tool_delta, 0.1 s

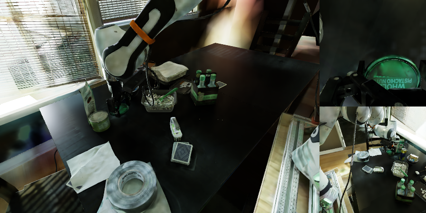R -179 436 571, 0 100 1, -36 1 -93, 84. Camera 531, -2 59 81, 100 4 0

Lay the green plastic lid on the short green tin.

R468515446498499488460
